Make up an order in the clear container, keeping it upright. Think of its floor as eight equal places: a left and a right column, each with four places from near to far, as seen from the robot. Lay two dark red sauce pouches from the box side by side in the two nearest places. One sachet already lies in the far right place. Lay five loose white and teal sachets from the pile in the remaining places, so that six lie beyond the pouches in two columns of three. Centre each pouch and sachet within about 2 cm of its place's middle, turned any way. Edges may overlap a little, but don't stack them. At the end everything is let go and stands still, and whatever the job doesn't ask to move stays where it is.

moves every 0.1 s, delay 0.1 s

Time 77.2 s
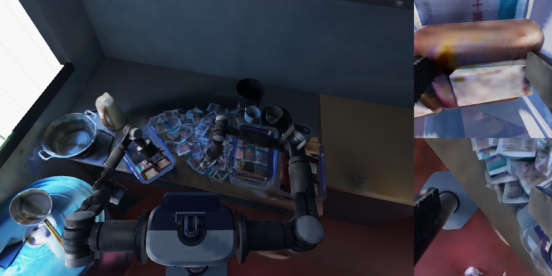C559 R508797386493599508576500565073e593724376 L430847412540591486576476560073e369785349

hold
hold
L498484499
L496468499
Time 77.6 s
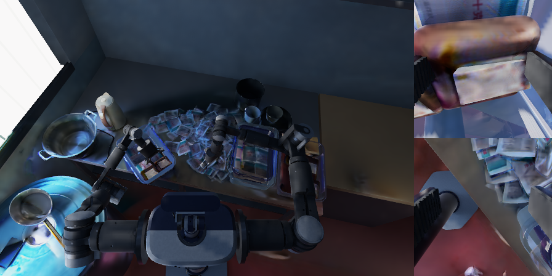C559 R508797386493599508576500565073e593724376 L430846411540591486576476560073e369784349

L493451501
L492440502
L483439509504500506500
L475442515507499512500e504474522
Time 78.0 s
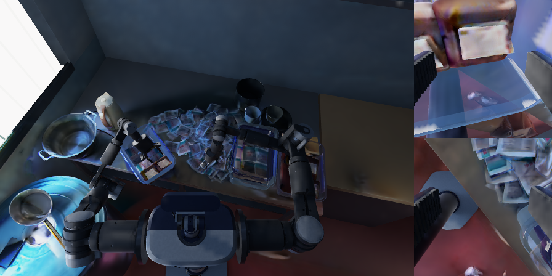C559 R508797386493599508576500565073e593724376 L427827410538591486576477560073e367779353

L468453523510498518500e507473522
L467464528511498521500
L469474524509499520500
L472479521508499518500
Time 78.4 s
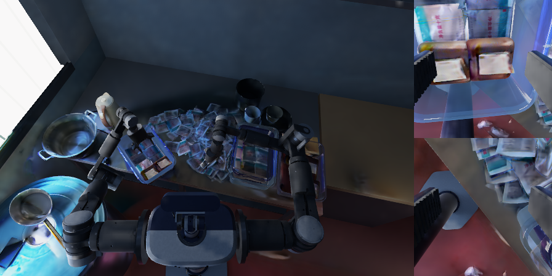C559 R508797386493599508576500565073e593724376 L413810419513599499579490561073e368769361

L479485516507498514500
L485490511505499510500
L493495505502500504500
L498498502
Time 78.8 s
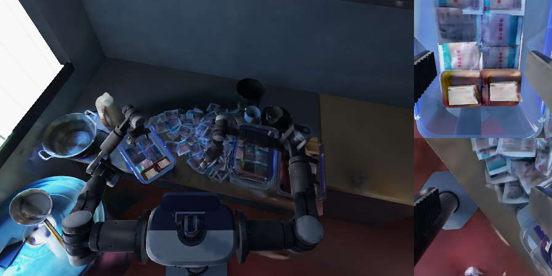C559 R508797386493599508576500565073e593724376 L405805425495600507579499562073e368763365

hold
hold
hold
hold
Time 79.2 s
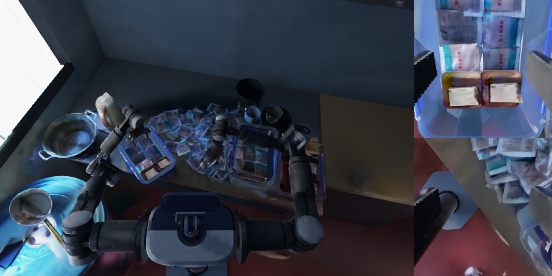C559 R508797386493599508576500565073e593724376 L405804425495600507579499562073e368762365

hold
hold
hold
hold
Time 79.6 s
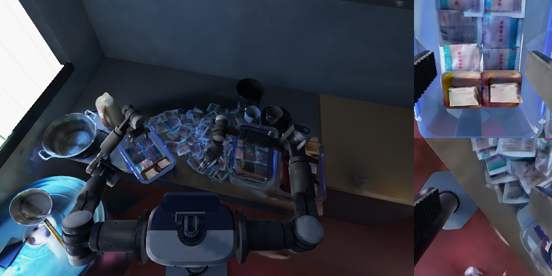C559 R508797386493599508576500565073e593724376 L405804425495600507579499562073e368762365

hold
hold
hold
hold
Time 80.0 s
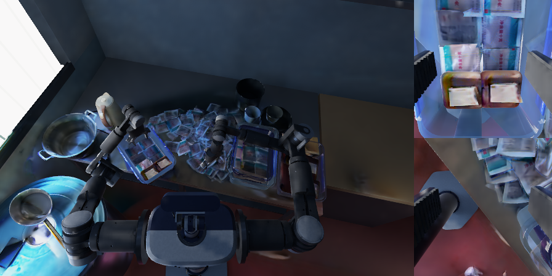C559 R508797386493599508576500565073e593724376 L405804425495600507579499562073e368762365

done
